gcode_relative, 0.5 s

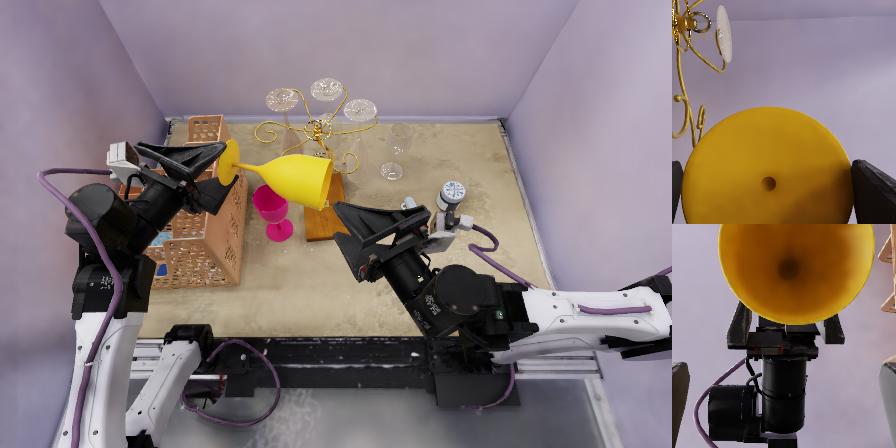R 135 -6 413, 87 49 2, 2 0 -100, 87. L 248 196 413, 89 -46 0, -2 -3 100, 76. Camera -112 11 859, 48 -1 -88, 0 -100 0

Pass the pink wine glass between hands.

T1 G91 G1 X3.4 Y18.8 Z-46.1 A-13.6 B-6.4 C-1.4 S87.0
T2 G91 G1 X12.1 Y-60.1 Z8.5 A16.5 B-1.9 C-3.2 S59.4
